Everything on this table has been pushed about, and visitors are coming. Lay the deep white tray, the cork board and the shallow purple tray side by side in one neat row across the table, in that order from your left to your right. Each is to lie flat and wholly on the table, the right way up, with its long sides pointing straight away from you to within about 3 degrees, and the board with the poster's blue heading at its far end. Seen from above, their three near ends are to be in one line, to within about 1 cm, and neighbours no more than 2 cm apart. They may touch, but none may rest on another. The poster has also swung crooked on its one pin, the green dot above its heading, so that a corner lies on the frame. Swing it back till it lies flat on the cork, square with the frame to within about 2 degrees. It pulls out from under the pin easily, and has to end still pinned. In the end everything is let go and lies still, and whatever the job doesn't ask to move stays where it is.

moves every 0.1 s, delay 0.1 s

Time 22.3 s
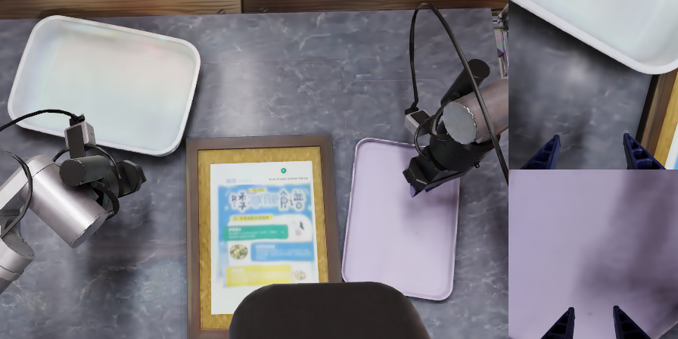C576 R582765302485597483593520531031e613676262 L440753308507594534591480536049e397688233

R542506471492526502500 L475499527498469494500
R539508475493525501500 L477500527499469494500
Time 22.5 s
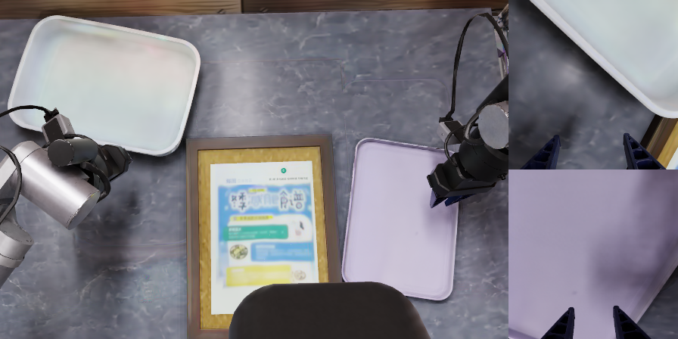C576 R591766296480596480597522511031e618677256 L435753313503594534579477556049e399691235

R525509482495519502500 L477500527499469494500
R516510488496514502500 L478501526499469494500
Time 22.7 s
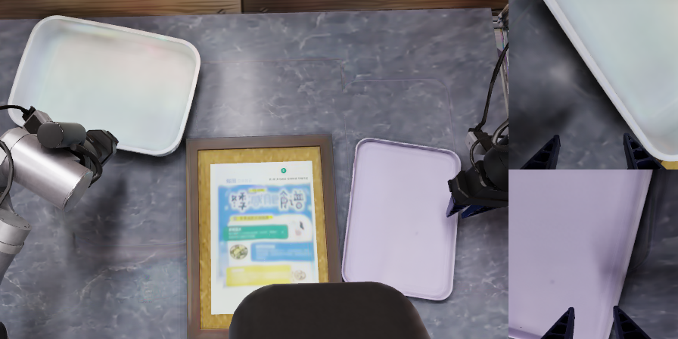C576 R598768292476595480597523494031e620676252 L429753318499594533564475573049e401692238

R506506495498507501500 L480503525499471495500
R502502498 L484506523500474495500
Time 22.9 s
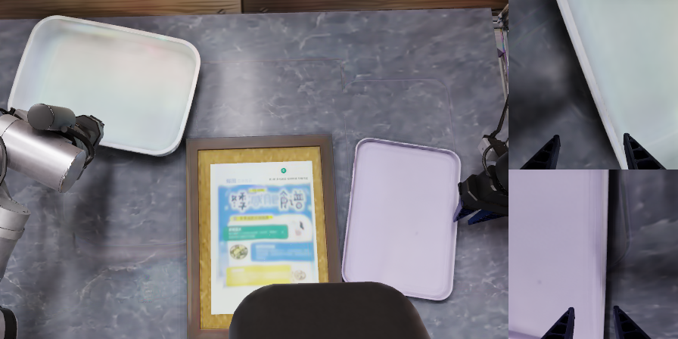C576 R600769290473594479596524486031e621677251 L424754323495595532545474586049e404693241

L489506517500481496500
L494507512501486497500
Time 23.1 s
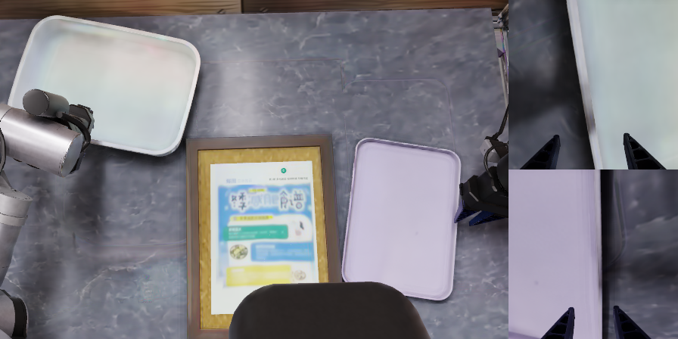C576 R600770289473594479596524485031e621677250 L420755327492595530529473592049e406694244

L499503508501493498500
L502501503
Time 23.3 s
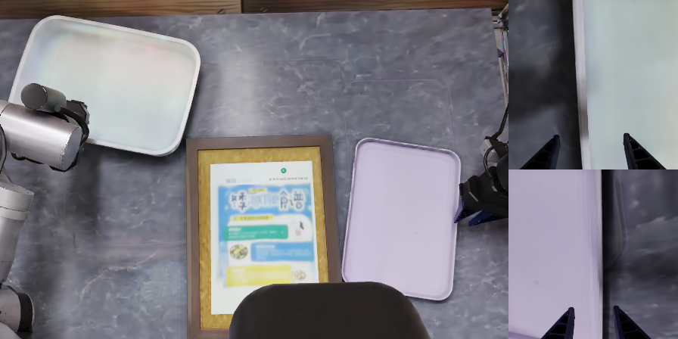C576 R600770290473594479596524485031e621677250 L419757328491595530520473594049e407695245

L502498502
L502499502
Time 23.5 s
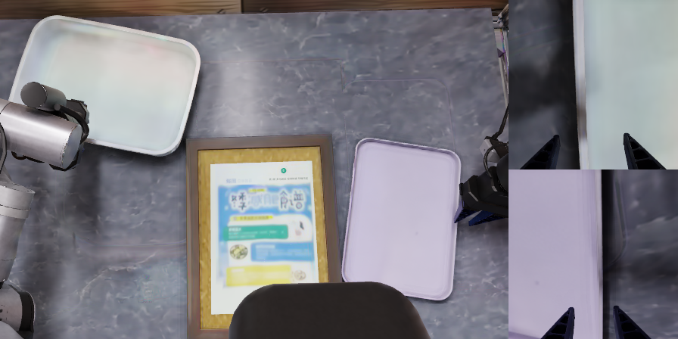C576 R600770290473594479596524485031e621677250 L419757329491595530520472594049e408695246

L502499502
L502499502
L502499501
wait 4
R499508500 L500513501
R498515500 L499526503
